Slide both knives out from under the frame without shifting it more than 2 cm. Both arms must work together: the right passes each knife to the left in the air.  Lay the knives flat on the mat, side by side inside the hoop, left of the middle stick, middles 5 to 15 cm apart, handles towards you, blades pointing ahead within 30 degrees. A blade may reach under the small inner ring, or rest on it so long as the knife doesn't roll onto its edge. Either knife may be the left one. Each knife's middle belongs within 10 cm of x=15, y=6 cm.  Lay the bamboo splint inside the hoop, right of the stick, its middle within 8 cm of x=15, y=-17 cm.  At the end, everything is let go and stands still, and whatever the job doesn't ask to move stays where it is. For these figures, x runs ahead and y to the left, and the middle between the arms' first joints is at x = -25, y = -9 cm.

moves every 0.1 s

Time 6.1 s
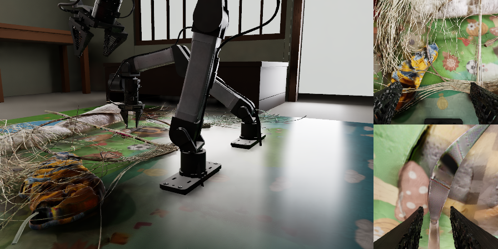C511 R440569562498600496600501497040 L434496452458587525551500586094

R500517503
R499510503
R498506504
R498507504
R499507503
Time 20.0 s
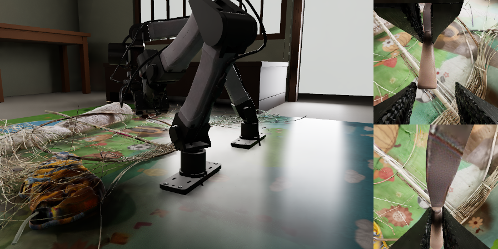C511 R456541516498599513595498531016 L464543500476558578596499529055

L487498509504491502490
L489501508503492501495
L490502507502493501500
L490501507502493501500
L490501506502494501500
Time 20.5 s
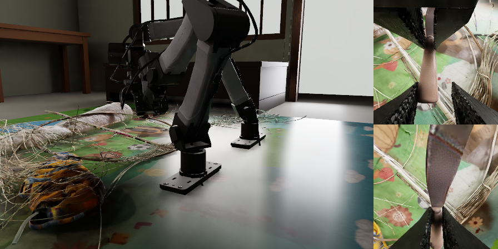C511 R456541516498599513595498531016 L462544504473555579594500533045

L490501506502494501500
L491500503502495501500
L493499502501495501500
L494498500501495500460
L494499499500495500460
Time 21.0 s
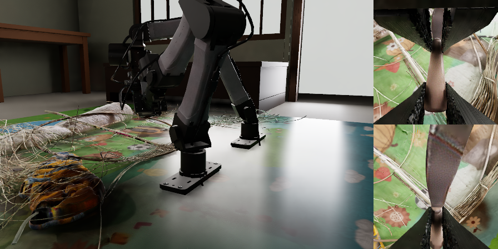C511 R457541516500599513595496531016 L461544505470554578594501535025

R497500499 L496499500501497499475
R495500499 L496499500501497499476
R495500499 L497499500501497499476
R495500499 L497498500501497499490
R496500499 L497498500
R497500499 L498499500
R497500499 L498499500
R497500499 L498499500
R498500499 L498499500
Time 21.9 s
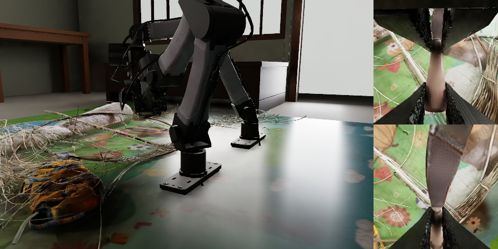C511 R457541516499599513595497532016 L461544505469554578593501536025

L499499500
L499499500
L499498500
hold
hold
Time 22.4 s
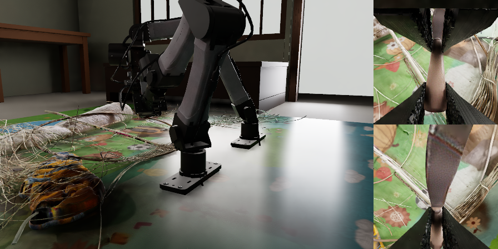C511 R457541516499599513595497532016 L461544505469554578593499537025

hold
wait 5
R499500500500501501526
R499500500500501500526
R500500500500500500521
R506500502501498497500 L501499501499503503490
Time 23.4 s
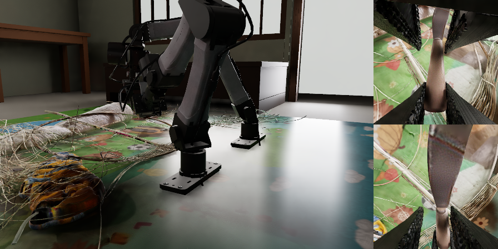C511 R454541516495599512596502528040 L460544504468554578592497540025

R507500502501497496500 L501499501499503504490
R507500502501497496500 L501499501499503504490
R506495506500497496500 L500499501499503503490
R504490509498497495500 L500499501499502502490
R503484509497497496500
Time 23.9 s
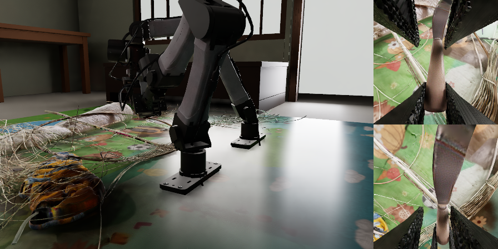C511 R453537516494599511595503530040 L460544504468554578592499538025

R504483509497498495500
R514483515496498493500 L498499498500498500490
R521481520496498492500 L496500495500496499490
R530489529497497492500 L492502489499491499490
R535495535499495494500 L489503483499486498490
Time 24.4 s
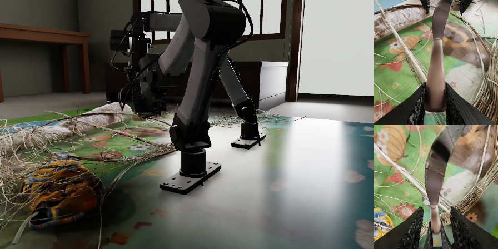C511 R456531524497600507596501529040 L459544504466554577592501540025

R534498530500494496500 L489504481499485497490
R536497527501488501500 L486508474498480495490
R532497526503482507500 L483513468496477494490
R521498519503484507500 L487515471496480494490
R516499521504481510500 L484516467496478494490
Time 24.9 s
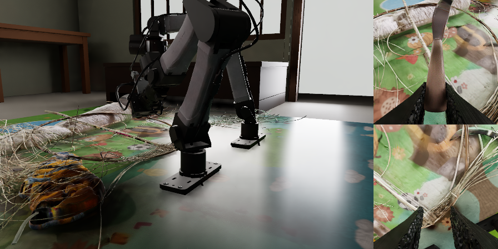C511 R471532534498600508592499540040 L454544498453555569583500556025

R514503522506478512500 L482516464496475493490
R523508527507474512500 L479516459496471493490
R524504529508473513500 L478516456495469493490
R520502529508471515500 L478516455495469493490
R518504528508470515500 L477515454495468493490
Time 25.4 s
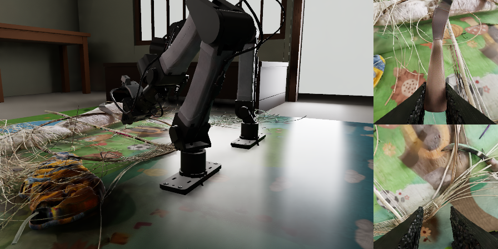C511 R484536544487599511579504562040 L447548487439561550563499578025

R518506527508469515500 L477513455496468494490
R518505527509468515500 L477511457496468495490
R517505526509467515500 L479514462496471495490
R517504525510467515500 L481518467496474494490
R517505524510466515500 L487527475496481493490
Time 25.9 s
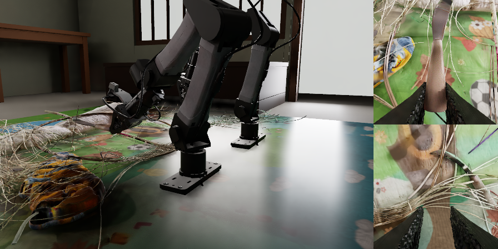C511 R497540555472596510557508582040 L440553475431567527537500593025

R517505523510466515500 L492533481496486492490
R517504523510465516500 L495535487497490492490
R517504522510464516500 L495535490499493493490
R517505521511464516500 L496530492500494495490
R517506520511464516500 L498526492501496496490
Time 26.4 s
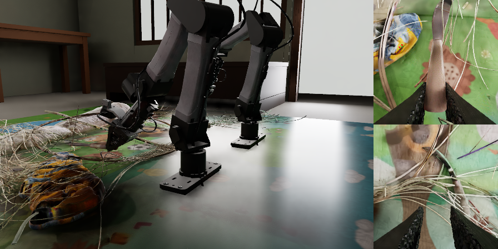C511 R509543566457590506529507595040 L438565471436575517529503596025

R517513519510467514509 L500518495502497498490
R518520519508471512509 L500512495502497499490
R512517512506477510505 L501509496501497499490
R509517510505482509500 L502509495501497499490
R506516509504487507500 L503509494500497498490
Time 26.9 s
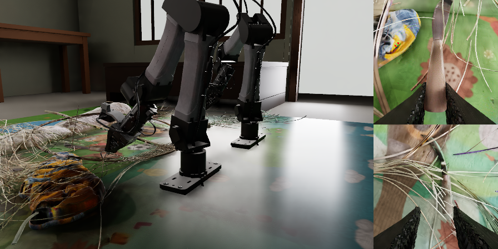C511 R518549574450586499505504600049 L437567472436574519529501596025

R507517510503491506500 L503509493500497498490
R506516510502494506500 L504509492500497498490
R504513508502495506500 L504509492500497497490
R502510505502496506500 L503508493499497497490
R500508504501496505500 L501505496
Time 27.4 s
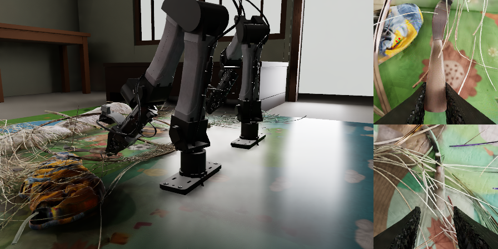C511 R522554578448586499500501600049 L437569471436575518527501596025

R500508503501497505500 L501503497
R500509503500498505500 L501502498
R501508504500498505500 L501501498
R501508503500498505500
R500506502500498505500
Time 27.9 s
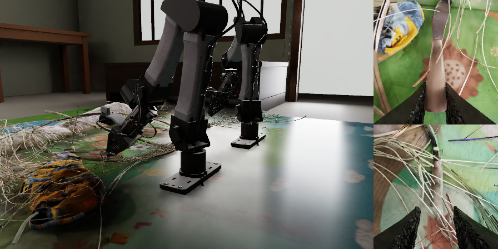C511 R524557580448586498499502600049 L438569470437575517526500596025

R498503502501498505500
R496502500501499505500
R495501500500499505500
R496501499500499505500
R496501498499499505500
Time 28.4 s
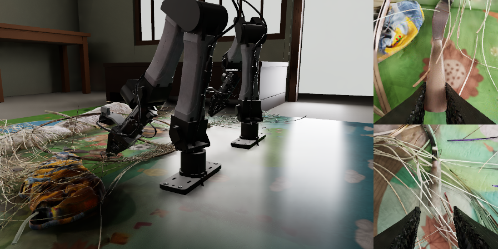C511 R524557580447585499499501600049 L438569470437575517526500596025

R497502498499499504500
R497503498
R498502498
R499502498
hold
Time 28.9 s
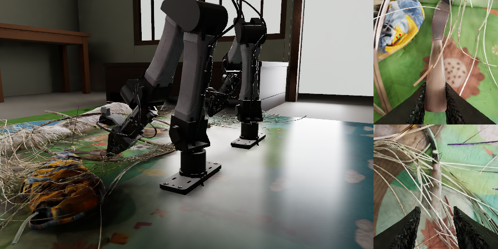C511 R523557580444583498498501600049 L438570470437576517526501596025

hold
hold
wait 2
R499506499 L499499500500501501514
R498511499500501499500
R495521499500502499493 L499499500501500501518
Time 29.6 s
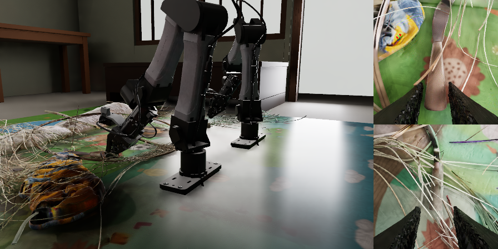C511 R523560579444583498498502600048 L438570470437576517526501596039

R492528500501503499493 L500498501501500501506
R490528502501503499494 L500489501501500504500
R489524505502503499500 L499480501502500507500
R491515509503503500500 L499467502503500510500
R492510509503502500500 L501460502503499511500
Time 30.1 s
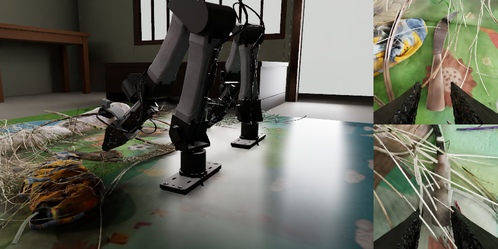C511 R520570578444583498499502600041 L436562470430569519525498597043

R495505507 L505474501500500507500
R496502505 L507478506497497499500
R497500502 L508479512496494492500
R497500501 L509473522497490485500
R497500500 L511476524497487479500
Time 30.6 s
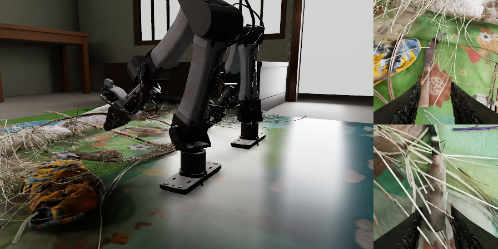C511 R520570579444583500500500600041 L436548478430568520522494597043

L516486519494485473505
L521492514493484470505
L526493514493484468500
L529492515493485467500
L531492515493486468500
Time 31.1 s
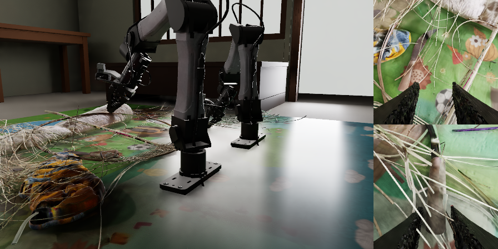C511 R519570579444583499501501600041 L436537491448585509502491600047

L532494511493487469500
L531499504492490473500
L530501501492491476500
L528501500492493478500
L525500501493494480500
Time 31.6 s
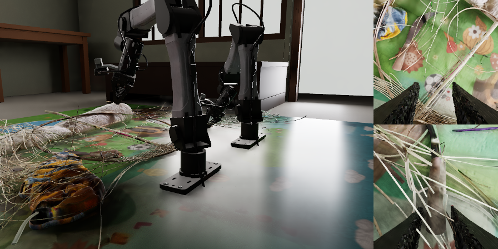C511 R519570579444583499501501600041 L440532497467594504489492599047

L523501501493495483500
L522502499493496484500
L521504497493497486500
L520504498493497487500
L519503499494497487500
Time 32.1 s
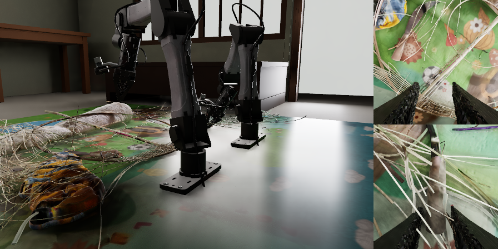C511 R519570579444583500501501600041 L442530500477597502484494598047

L518501501494497487500
L517503499494497488500
L517505496494498490500
L517507493493499491500
L516507494493499492500
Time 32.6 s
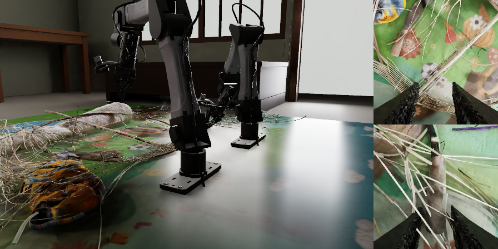C511 R519570579444583500501501600041 L442529501481598502481494598047

L515507495494499492500
L514507496494499493500
L513506496495500494500
L510504495496500495500
L506501496498500497500
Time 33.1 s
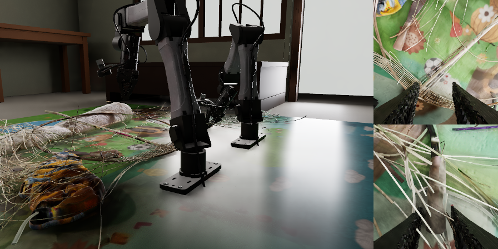C511 R519570579444583500501501600041 L446531500486599498480500598047

L502500497
hold
hold
hold
hold
R500500500500500500460
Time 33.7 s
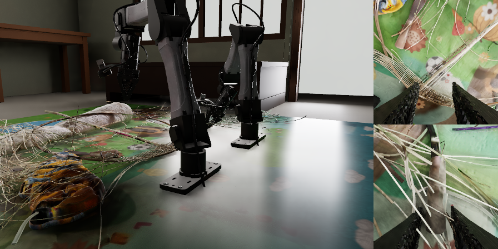C511 R519570579445583500501501600033 L446531500488599497480501598047

R500500500500500500460
R500500500500500500476
R500500500500500500476
R500500500500500500476
R503498502500500499490
R505496503500500498490
R515493509500501496490
R524490514500501494490
R535486518500501493490
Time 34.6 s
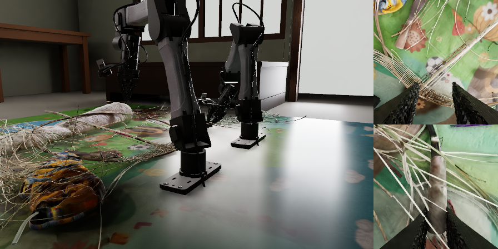C511 R522569581447585501501500600025 L446531500488599497480501598047

R543486519500501492490
R535490512498500494490
R535490504496499493490
R536489499495498492490
R537487499495498492490
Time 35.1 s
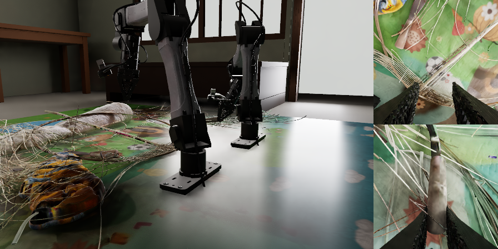C511 R536564587455589504503497600025 L446531500488599497480501598047

R540484495496498490490
R541482489495498489490
R539481486495498489490
R541476484496497487490
R541472481498497486490
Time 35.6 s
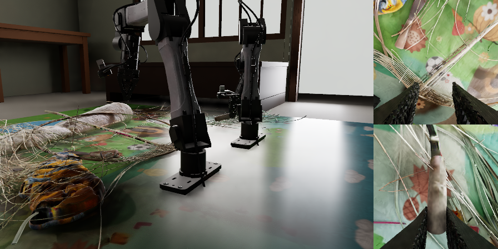C511 R550559585466594501503500600025 L446531500488599497480501598047

R539471480498497486490
R541468474498498484490
R542466470497498483490
R537469471497498484490
R530473475497498487490
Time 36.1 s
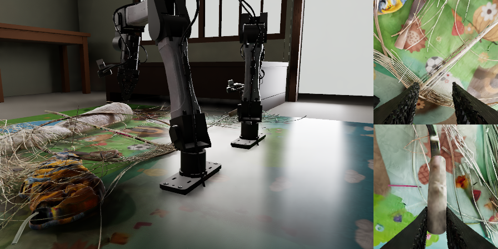C511 R564550578484599502501498600025 L446531500487599497480500598047

R518482482497498492490
R511487488497499495490
R507489493497500497490
R506490495
R505490496
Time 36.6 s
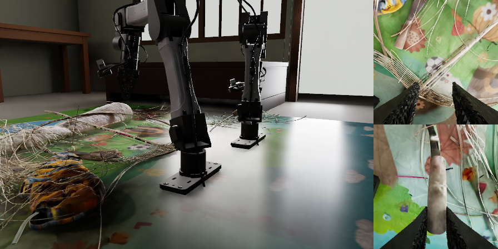C511 R566549575489599500500500600025 L446530500487599497480500598047

R505490496
R504492496
R502495496
R501497497
R500498499
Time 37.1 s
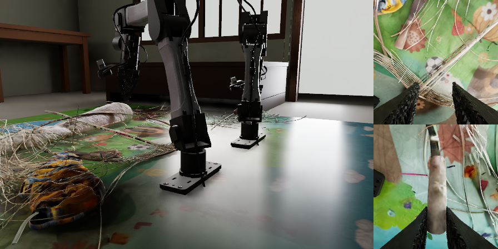C511 R567547574490599498500502600025 L446531500487599497480500598047

hold
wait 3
R492496500501500502490
R485492499501499504490
R472486496501499506490
R460482494500499509490
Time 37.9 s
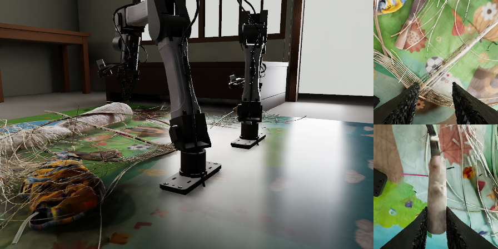C511 R565544574490599499498500600025 L446531500487599497480500598047

R452481492499499512490
R450481491498501514490
R449481489497502514490
R448481488497502515490
R459485491497503512490
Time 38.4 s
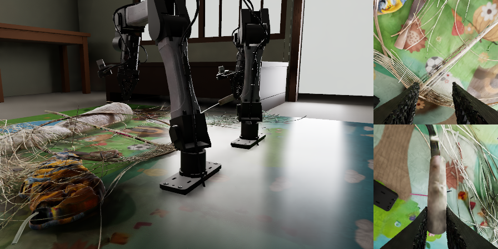C511 R549536571480598499493499600025 L446531500487599497480500598047

R460490486497503513490
R458494482497503513490
R452495477497502514490
R451502469495501515490
R454509466493502515490
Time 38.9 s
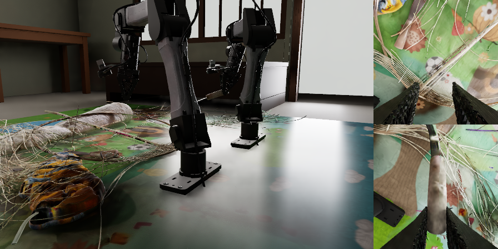C511 R535532564470595500491497600025 L446531500487599497480500598047

R456513465493502514490
R464511477495503512490
R463510480497503512490
R461510481497503513490
R456512476497502514490
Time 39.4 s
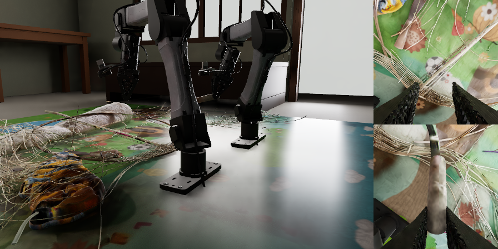C511 R524536551462593495488501599025 L446531500487599497480500598047

R463509483497503513490
R462508484497504513490
R459509482497504514490
R454510476497502515490
R461507482497503514490
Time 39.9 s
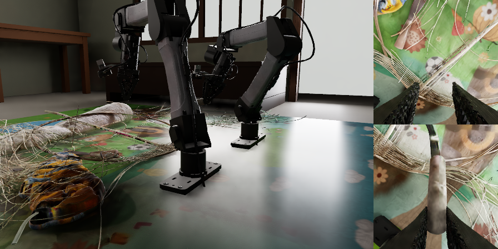C511 R514539540455589492485501599025 L446531500487599497480500598047

R460505485497504514490
R457506483497504514490
R452507477497502515490
R460505485498503513490
R459503489498505513490
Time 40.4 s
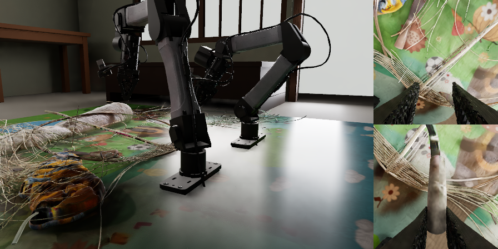C511 R504542529448584488482503598025 L446531500487599497480500598047

R456504487499505514490
R451505480500503515490
R458502486500504514490
R456499488500506515490
R452500487499506516490
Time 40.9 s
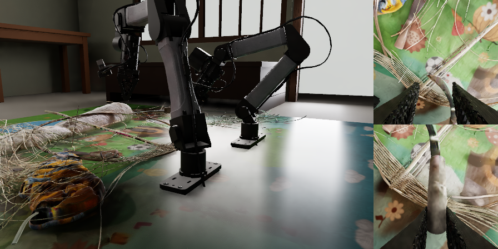C511 R494545521442580487481502598025 L446531500487599497480500598047

R449503479499504516490
R455502484499504514490
R454498484499505516490
R450495482499505518490
R449497477498503518490
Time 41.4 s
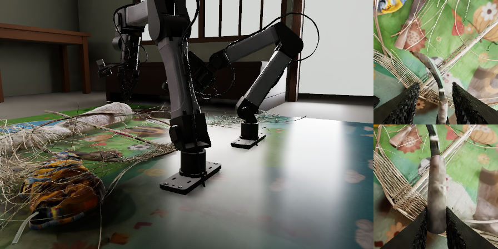C511 R482549511437576485479501598025 L446531500487599497480500598047

R456497482498503516490
R459491488498504516490
R461486490498504515490
R463486489498503514490
R464484489498503513490
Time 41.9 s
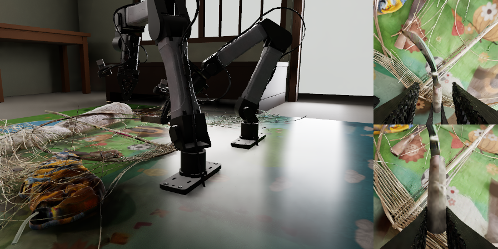C511 R475552507434574486479500598025 L446531500487599497480500598047

R464479490497503514490
R465475491497502515490
R464473492497502514490
R464473492498502513490
R467476493498502512490
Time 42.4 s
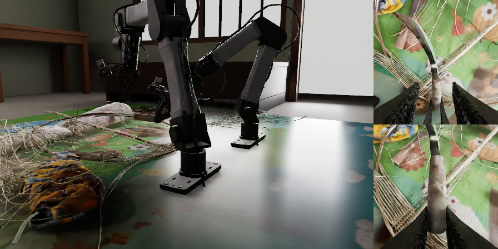C511 R469549505432572486480500598025 L446531500487599497480500598047

R473480494498502512490
R478484495498502511490
R479484495498502511490
R479484495498501511490
R479484495498501511490
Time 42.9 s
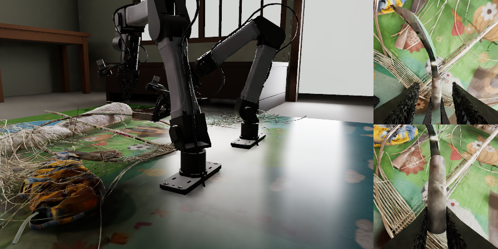C511 R468549505431571486480500598025 L446531500487599497480500598047

R480484495498501511490
R482483497498501510490
R485483498498501510490
R488485499499500508490
R492490499499500506490
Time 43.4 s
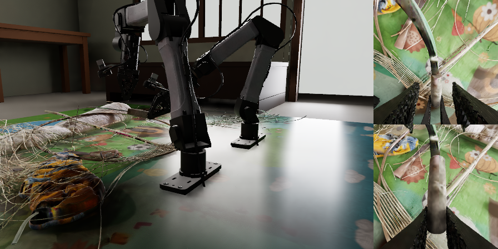C511 R464546504427566486481500598025 L446531500487599497480500598047

R495494500500500503490
R498497500
hold
hold
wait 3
L500506501
